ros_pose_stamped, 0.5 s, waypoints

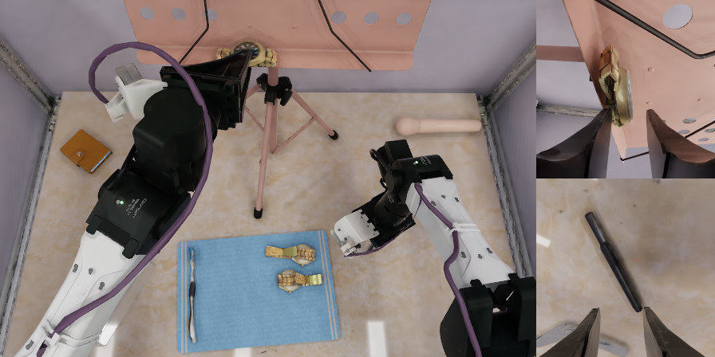R 397 -250 78, -11 14 -98, 86 52 -2, 35. L 508 35 468, 98 -15 -16, 15 -3 99, 28. Camera 148 -6 929, 38 0 -92, 0 -100 -1
right_pose: {position: {x: 0.3972, y: -0.2505, z: 0.0775}, orientation: {x: -0.491, y: -0.867, z: -0.036, w: 0.081}}
right_gripper: {position: 0.0355}
left_pose: {position: {x: 0.5084, y: 0.0353, z: 0.4675}, orientation: {x: 0.578, y: 0.494, z: 0.424, w: 0.492}}
left_gripper: {position: 0.0277}

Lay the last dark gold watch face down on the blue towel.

right_pose: {position: {x: 0.3984, y: -0.2508, z: 0.0783}, orientation: {x: -0.493, y: -0.866, z: -0.038, w: 0.078}}
right_gripper: {position: 0.0360}
left_pose: {position: {x: 0.5096, y: 0.0351, z: 0.4660}, orientation: {x: 0.580, y: 0.495, z: 0.422, w: 0.491}}
